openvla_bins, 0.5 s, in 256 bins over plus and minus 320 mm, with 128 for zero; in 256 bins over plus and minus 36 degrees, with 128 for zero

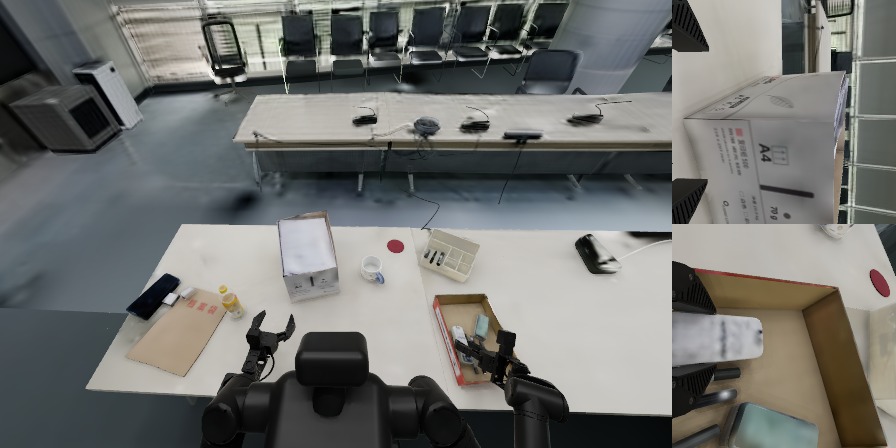R 499 473 1078, -25 0 97, 95 21 24, 49. L -229 353 1114, 17 -54 82, 98 10 -14, 108. Camera 1166, -3 -67 -74

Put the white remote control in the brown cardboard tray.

128 128 128 128 128 128 152 128 128 128 128 128 128 255
